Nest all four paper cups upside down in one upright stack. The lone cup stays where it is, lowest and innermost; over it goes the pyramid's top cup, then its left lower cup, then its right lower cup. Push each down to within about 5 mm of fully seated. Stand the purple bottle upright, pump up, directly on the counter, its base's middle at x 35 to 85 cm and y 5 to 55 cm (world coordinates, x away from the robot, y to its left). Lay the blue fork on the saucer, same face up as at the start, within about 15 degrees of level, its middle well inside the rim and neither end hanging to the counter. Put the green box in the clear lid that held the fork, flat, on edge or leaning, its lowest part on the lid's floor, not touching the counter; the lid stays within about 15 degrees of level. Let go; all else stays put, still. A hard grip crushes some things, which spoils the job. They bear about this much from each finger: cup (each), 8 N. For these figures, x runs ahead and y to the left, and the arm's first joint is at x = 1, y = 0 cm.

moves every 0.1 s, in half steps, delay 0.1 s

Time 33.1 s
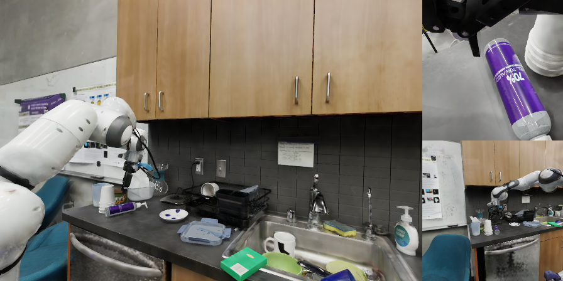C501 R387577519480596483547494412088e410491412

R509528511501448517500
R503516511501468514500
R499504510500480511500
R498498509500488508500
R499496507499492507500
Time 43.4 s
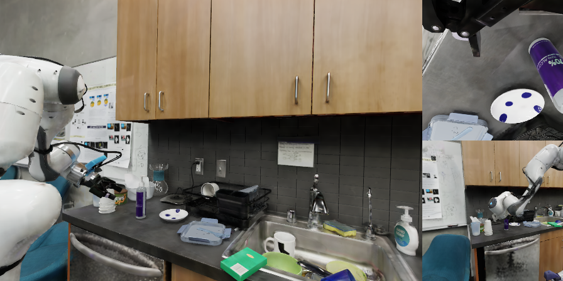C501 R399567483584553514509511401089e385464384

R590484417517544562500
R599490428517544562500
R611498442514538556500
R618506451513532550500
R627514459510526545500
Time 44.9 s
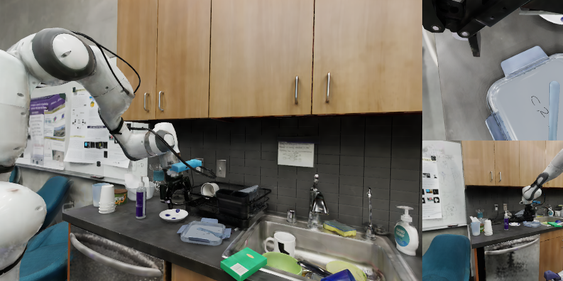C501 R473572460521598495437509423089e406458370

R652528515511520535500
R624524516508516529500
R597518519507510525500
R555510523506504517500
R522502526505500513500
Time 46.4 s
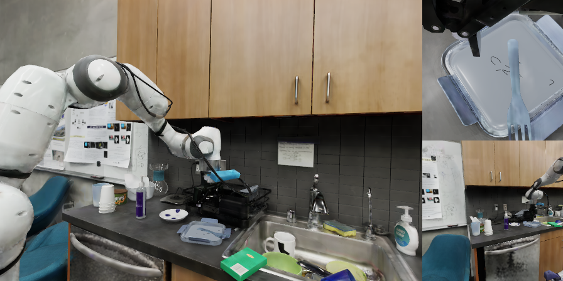C501 R499577462500600500427500432089e421467382

hold
hold
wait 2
R504510498500500500488
R508520497500498500488
R513544495500498500472
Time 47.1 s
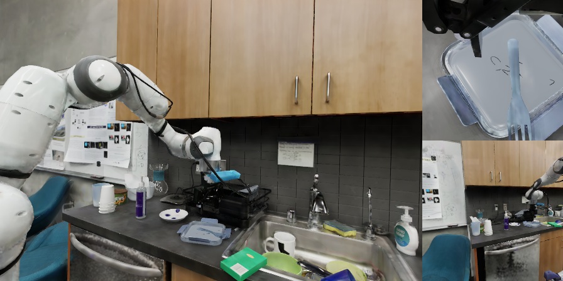C501 R499578462500600499427499432081e422468383

R518564495501496499481
R517576499503496497472
R514582502503498497482
R506576503504498498484
R503568503504500498492
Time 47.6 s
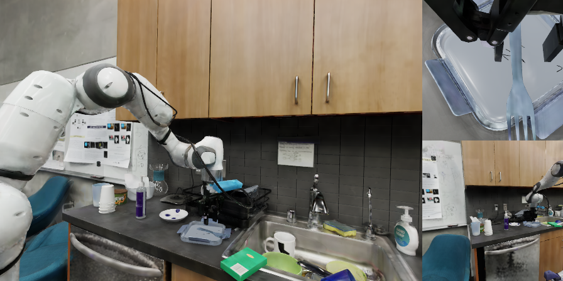C501 R502587461499600498428498431047e425471386

R501554501504500498490
R500544500
R500530500
R499520499
R499510499503498497464
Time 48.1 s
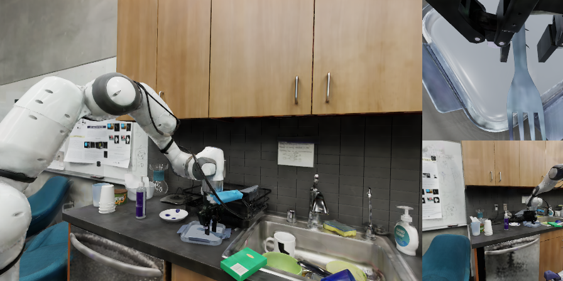C501 R502598461498600498428498431036e428475389

R499506499503498497464
R499502499504498496467
R499502499504500496477
R499502499503500497484
R498502496503500497484
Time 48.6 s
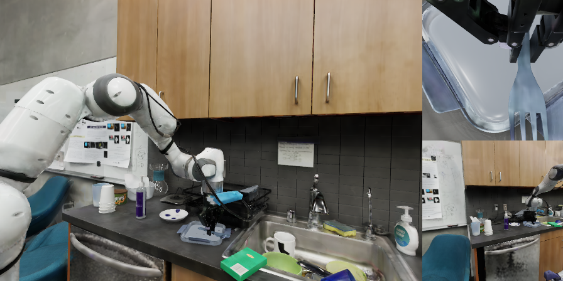C501 R502598461499600499428498431016e428475390

R500492494503500497484
R500480492
R495450493
R493422496
R463418520503500500490
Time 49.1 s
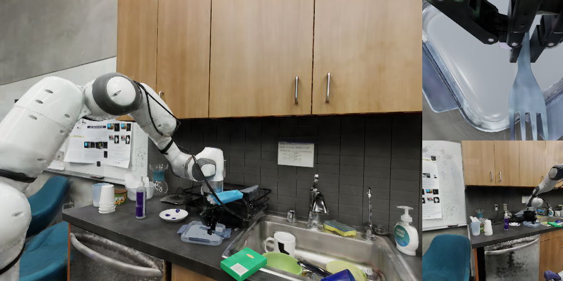C501 R503597462500600500428500431016e427475389

R432424541504500501490
R400448568506502500490
R378472586506504500490
R367488595507506498490
R371494599510506498490
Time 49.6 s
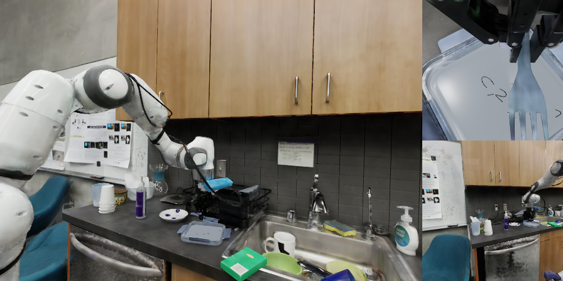C501 R493587472500600505429504430016e423471387

R377496599511506497490
R382494595511508497490
R387494597511508497490
R388494598511508497490
R410498580508506497490
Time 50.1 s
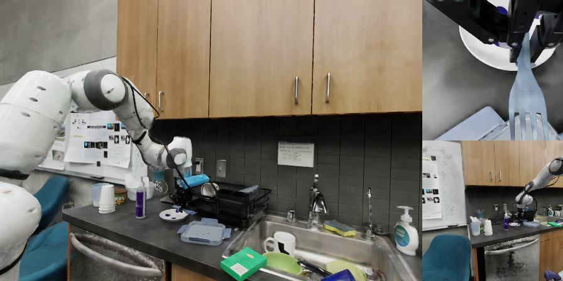C501 R466586494501599514428510432016e416471391

R432502565506506497490
R468502541503506497490
R494502524501506496490
R509500514498506496490
R512500511498504496490
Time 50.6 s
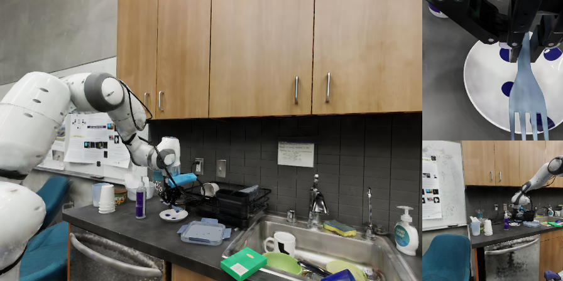C501 R454586503501598518427513433016e412471393

R512500511
R512500511
R510500509
R506502505
hold
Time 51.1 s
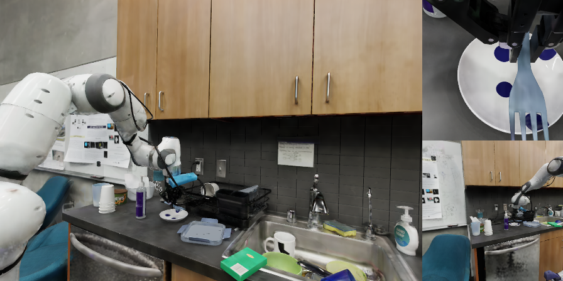C501 R455586504502598518426514434016e412472394

hold
hold
R498498496
R500498494
R500498494
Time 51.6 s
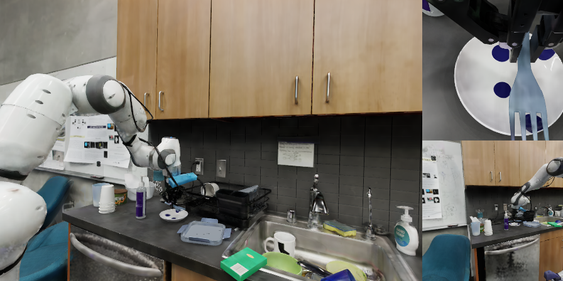C501 R455587505503598518426514434016e412472395

R498498496
R498498496
R499498499
R499496499
R499508499
R501518499
R501536499
R501552499
R503550500
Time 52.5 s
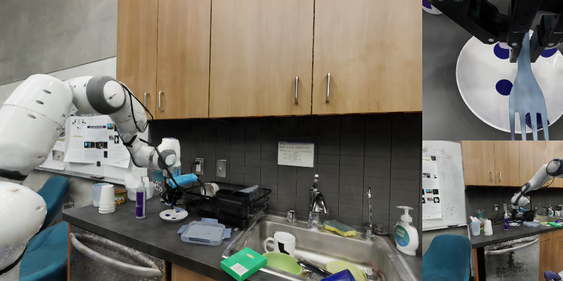C501 R455588504503599516426513434016e412473395

R504542504
R505528507504500498514
R505514507506500500514
R505508507506500500514
R505504507506500500507
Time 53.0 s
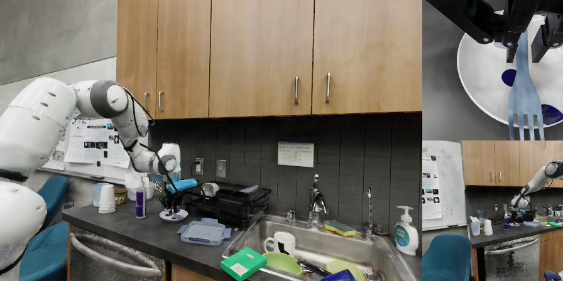C501 R455594503502599515426512434026e413475397

R502488504
R501472501
R509450478504506498500
R517426458503512500500
R538430415500530500506
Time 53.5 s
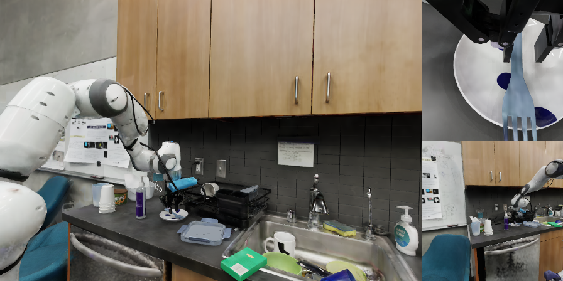C501 R456591504503599517425514435030e413473396

R551444376497544500506
R563462346494554500509
R565474332494558500505
R565480332494562500509
R565484335496564502506
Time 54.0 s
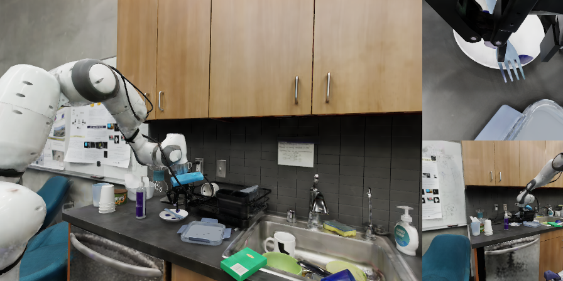C501 R470582485509599513410514458042e412466385

R570488344496566502511
R577494351497568500507
R583498359497570500512
R586502362494572500507
R588502366494572500513
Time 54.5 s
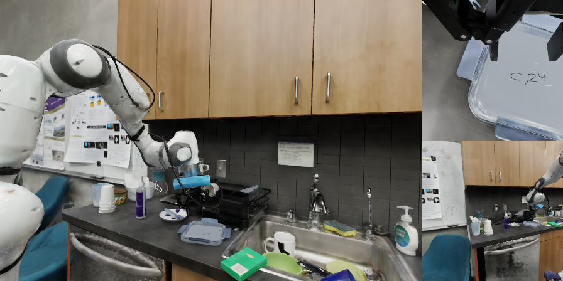C501 R487581459514599506401514500058e412461375

R591504369494574500507
R591504372496574502513
R592504373494572500507
R595506376494572500513
R600508380494572500507
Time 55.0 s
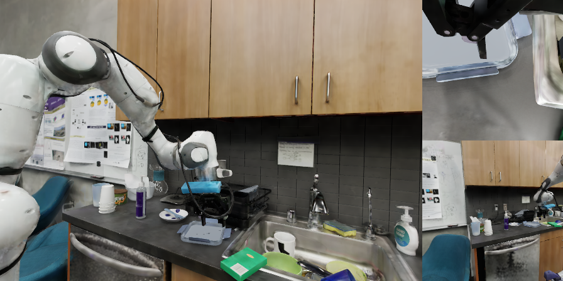C501 R506581435514599496411515544077e416461372

R599516390493568499510
R595526397493564499505
R576548420494548500500
R558566442496536502500
R534564472497522503500
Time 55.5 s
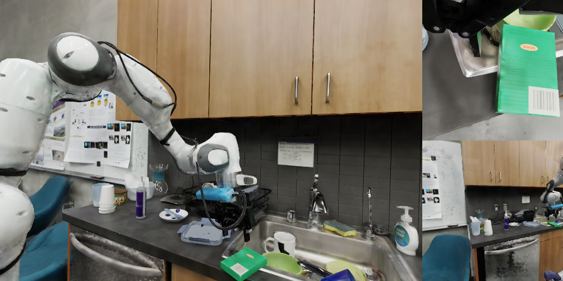C501 R523584413513598487435518574088e422463373

R522558493500514503500
R514538508503508500500
R510522512504504501500
R507512510506504500500
R505506510506504500500
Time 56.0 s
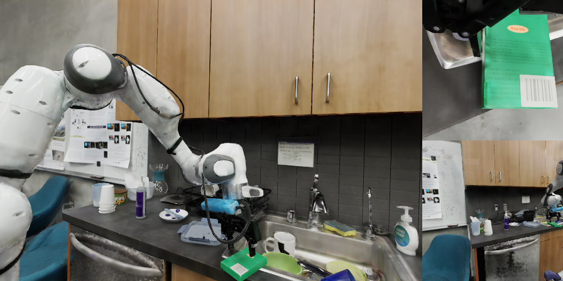C501 R526591410511598484439520577088e426467377

R505506510506502500500
R503506508506502500500
R502506507
R502506504
R501506501
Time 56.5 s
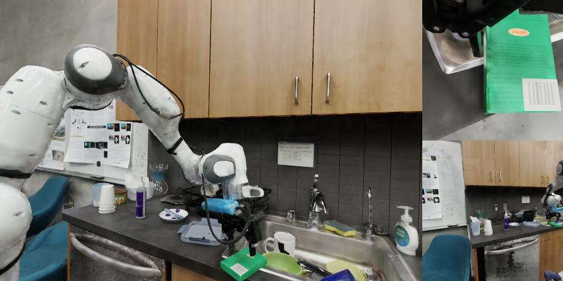C501 R526591411511598485441518578088e426467377

R501504501
hold
hold
hold
hold
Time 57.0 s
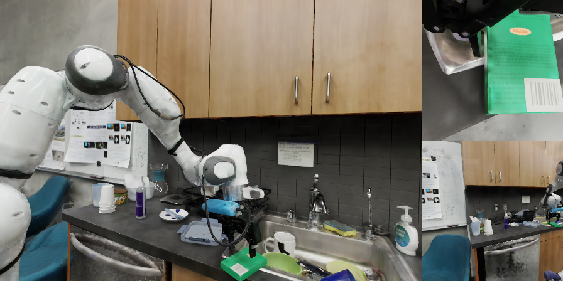C501 R527592411511598486441518579088e427467377

hold
hold
hold
R499506499
R500512500500498500500
R501524499500496500500
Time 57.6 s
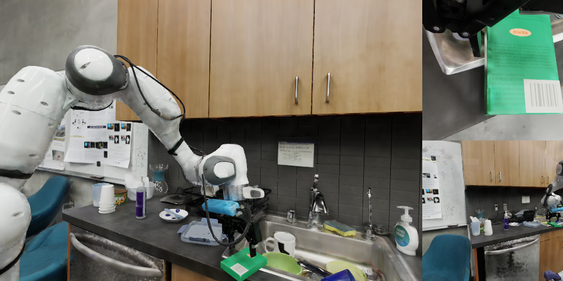C501 R527592411511598486440518578088e427467377

R504534498500494500500
R508534491500494500500
R509530487
R511524485504498504500
R509520487509498508500
